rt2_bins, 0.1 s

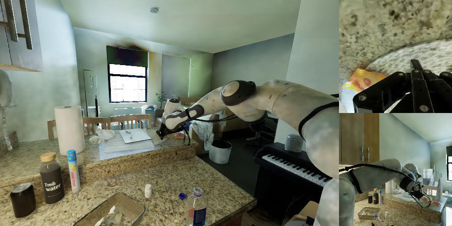R 875 20 146, 45 1 -90, -10 99 -4, 0. Camera -10 465 540, 85 -49 -19, -49 -87 3

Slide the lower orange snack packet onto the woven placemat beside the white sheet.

0 127 128 122 128 128 128 255
